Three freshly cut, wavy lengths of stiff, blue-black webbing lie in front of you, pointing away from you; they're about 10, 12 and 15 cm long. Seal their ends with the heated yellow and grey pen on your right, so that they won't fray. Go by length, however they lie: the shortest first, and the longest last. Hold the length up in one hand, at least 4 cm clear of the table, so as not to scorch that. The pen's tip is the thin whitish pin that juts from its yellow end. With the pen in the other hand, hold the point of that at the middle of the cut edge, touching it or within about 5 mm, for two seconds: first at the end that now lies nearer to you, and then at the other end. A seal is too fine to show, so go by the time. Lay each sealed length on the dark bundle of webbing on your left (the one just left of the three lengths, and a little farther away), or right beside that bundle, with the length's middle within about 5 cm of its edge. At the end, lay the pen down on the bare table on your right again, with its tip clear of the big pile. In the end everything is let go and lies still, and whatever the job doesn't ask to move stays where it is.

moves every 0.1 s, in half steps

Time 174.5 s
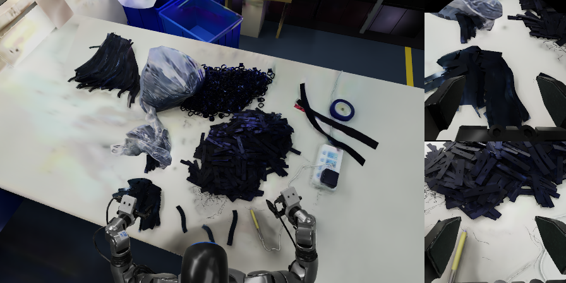C560 R557734322464561571591505542082e569723253 L425738318528562573594498466082e420729252

R498504496 L508502498496508505500
R496506493 L517502493492518506500
R491514487499502498500 L534506487483538516500
R487516484501504497500 L549510481477554521500
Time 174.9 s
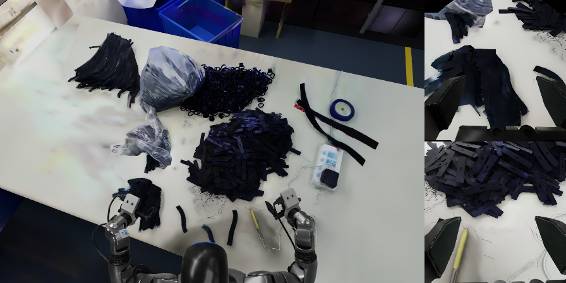C560 R556736321464561570591506541082e568725252 L428739316533569565589502454082e418725253

R480528475499506498500 L558514476470564525500
R477532469501506497500 L564516475470568525500
R474538464500508496500 L563518473471568527500
R473540462500508496500 L564522471472568528500
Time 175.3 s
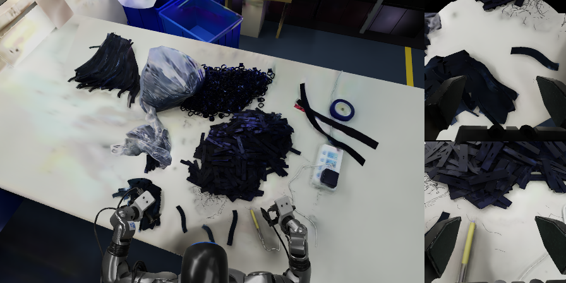C560 R552743315467562571593507537082e564731246 L438739312541583538562505422082e416715257

R470542460499508494500 L561522470476568531500
R471544459499508494500 L558524469477568533500
R470542460499508494500e474518443 L554524469483570536500
R470542464501506493500e476510442 L552522470486570537500e517474545
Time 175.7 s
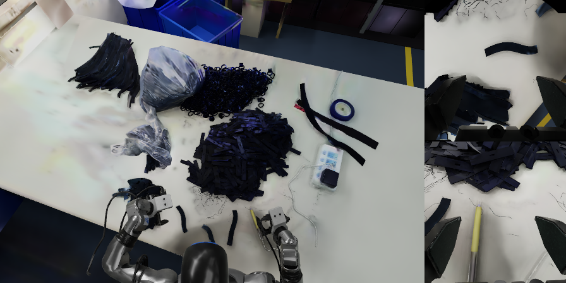C560 R549752308475565572596504529082e559736238 L449741308535593512524504403082e418710265

R465534469501502497500 L556526468492572536500e518480543
R464532471502502499500 L557528467496572536500
R472526477 L563536464501572531500
R474524477501502497500 L565530470508574528500
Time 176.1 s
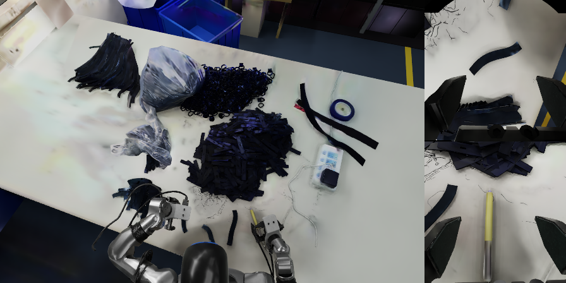C560 R544758302477565572596503527082e555737230 L460746302519598499479503402082e422708273

R480518483 L568530471511574526500
R481516485502502499500 L571530471515574524500e543492552
R485512490 L573534471517574523500e551488554
R485508490e501490484 L573538468514574522500
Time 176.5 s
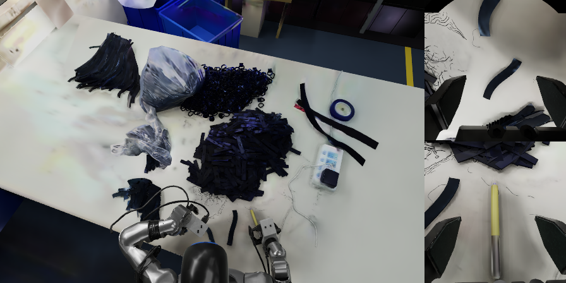C560 R542760300480565573597502525082e552737226 L472751297505600501437504422082e430708281

R490502494e508488489 L574544465513576520500
R488500495 L574540472517574518500
R489502497 L565534477516564514500e576488541
R491502496 L559528482516556512500e574480533
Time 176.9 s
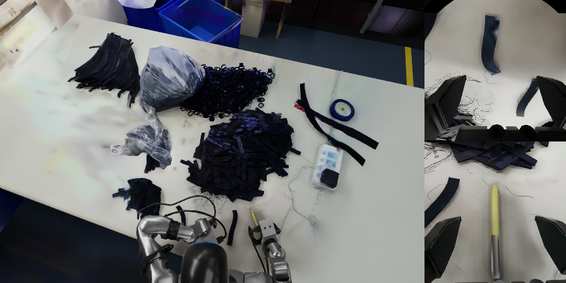C560 R542760300480565574597501525082e553736225 L485757292497600509410502457082e443709289

R491504496 L536522487510538510500
R493502495 L526520489506526506500
R494502497 L512508501505512502500
R496500497e509494500 L510498506506506499500e514486504
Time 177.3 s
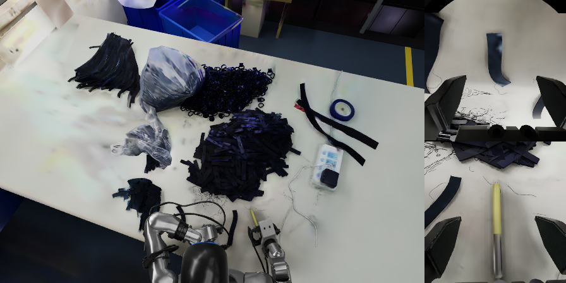C560 R541761300479565573597502525082e553735225 L489761290495599512404499471082e449708292

Re509494500 L506496508e509484504
L505496504
L504498500
L505496502
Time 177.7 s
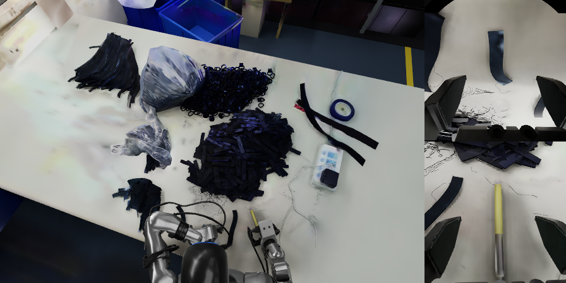C560 R541760300479565573597502526082e554735224 L489761290495599513404499471082e450706292

L505496504
L504496503
hold
hold
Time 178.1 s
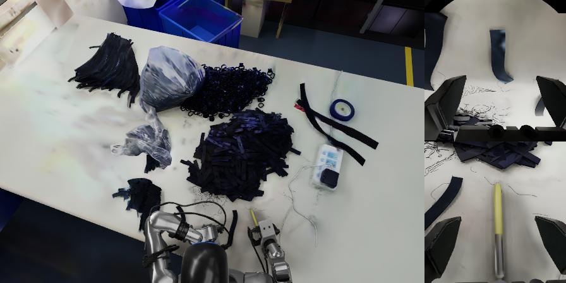C560 R541760300479565573597502526082e554735224 L489760290496599514404500471082e450706292

hold
hold
R501514502499500498479 L503514501500500500482
R501526502499500498479 L504528500500500500482
R504546503499500498463 L503548496499500503467
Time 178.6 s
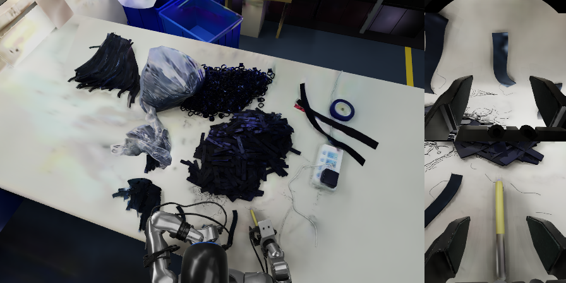C560 R541762300478565573597503526062e554735224 L490762290496599513404500472066e451707292

R505556504501500497474 L502560499501500502476
R503550505502500499482 L500552500501500502483
R499536503502500499495 L496540502501500502494
R500518500500500500465 L498520501500500500460
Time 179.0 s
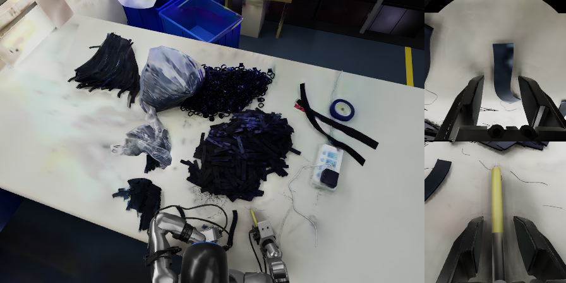C560 R542770301480564574597501525026e553735223 L491770290496599514404500471033e453712292

R499510498497500499467 L497512499500500500461
R497510495496500500481 L494510494498500501475
R498510492496500500490 L494510494498500501483
R498510492496500500490 L496510493498500501483
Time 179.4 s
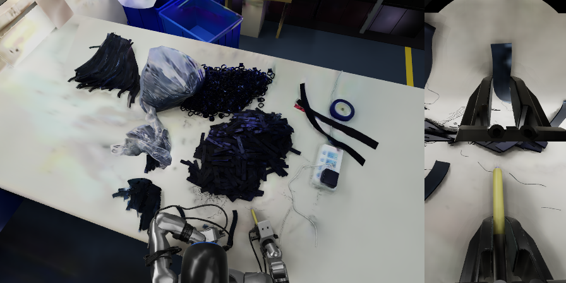C560 R542770301480563575597501525012e553735223 L491770290496599514404500472018e453712292

R499510494496500500490 L494512494498500501483
R499506494 L494508494
R499502494 L494504494
R499502494 L494504494
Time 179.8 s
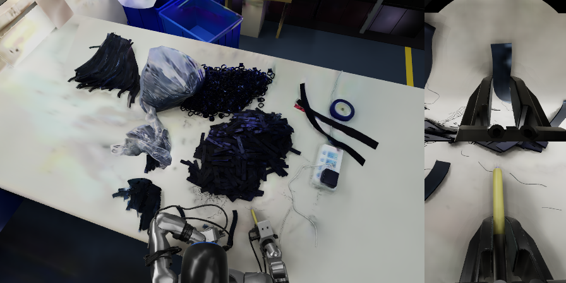C560 R542770301480564574597501525012e553735223 L491770290496599515404500472018e453712292

R499502494 L494504497
R500502496 L495504496
R500504496 L495506496
R500504496 L495506496
R500504496 L495504496
R500504496 L495504496
R501502497 L495504496
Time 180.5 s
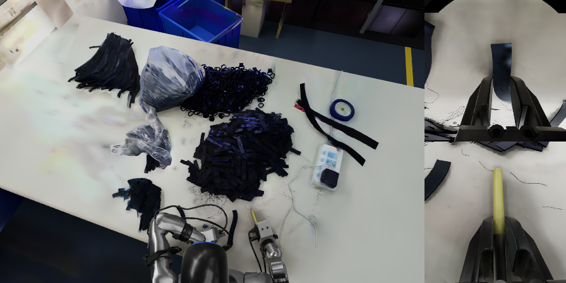C560 R542770301480564574597501525012e553735223 L491770291496599515404501471018e453712292

L495504496
L495504496
L495504496
R501484497 L497484495
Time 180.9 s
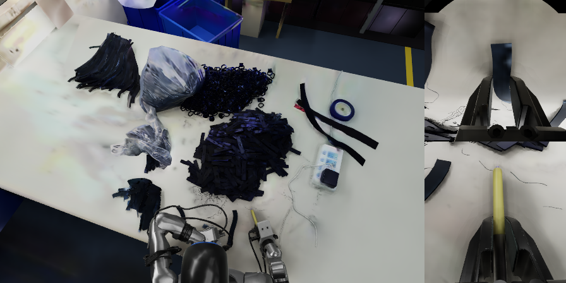C560 R542770301480565574597501525012e553735224 L491770291496599515404501471018e452711292

R501466497 L497466495
R486428499501488497490 L483430518498504501490
R469394505507476496490 L471404543500506500490
R439398505510454493490 L446414574499512498490
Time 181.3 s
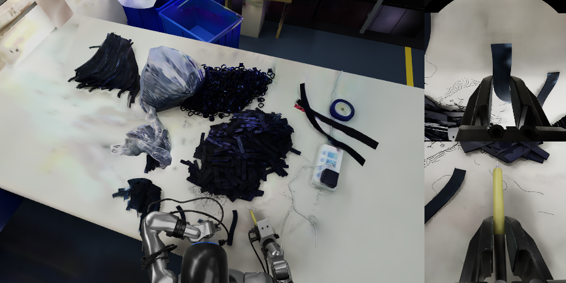C560 R539760299475568569594500533012e557733227 L486759296495599515404499471018e446704291

R417424497508440489490 L438436587496520497490
R405452492507430487490 L435458591499518498490e445458468
R393460491508428489490 L447462580499520498490
R388462494509428495490 L462474556499514498490
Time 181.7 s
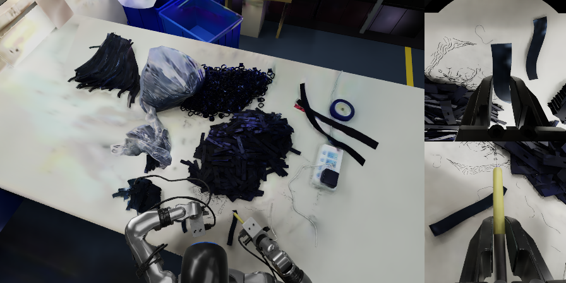C560 R525753297457571556573490568012e568724239 L475752310496599514402499480018e436697286

R390464488506428494490 L472482542499508498490
R395470486504430495490 L488486524
R402476482502432490490 L496488514
R413488490500446491490 L501490506
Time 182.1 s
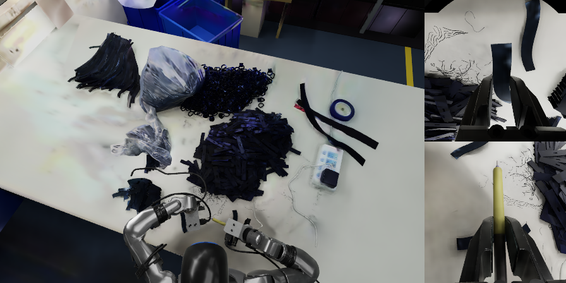C560 R506747296441572537537484591012e569719259 L472751313496599513401499483018e436696286

R419498500498458492490 L503490505
R444510509495480496490 L503490505
R462508518499492498490 L503490505
R482502521e490494519 L505492504
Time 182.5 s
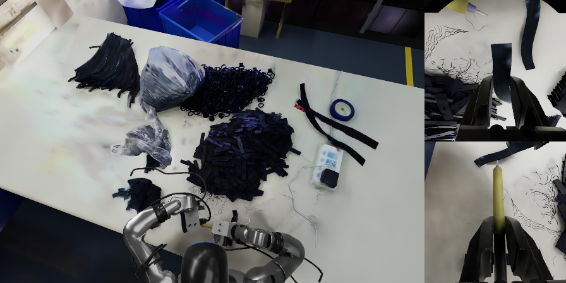C560 R497750294439576524523488597012e562722271 L472750313497599513401499483018e436696286

R487490523508502502490e498488513 L504496503
R491486518507502505490 L504496503
R490482515506502508490
R491480516508502507490
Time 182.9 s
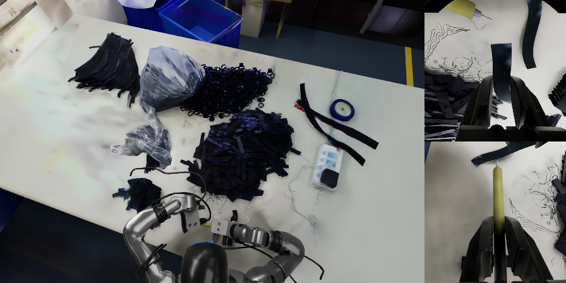C560 R497750295440576525524487596012e562721272 L472750314497599514401500483018e436696286

R492482515507502505490
R493484513507500505490
R496490509
R498494505
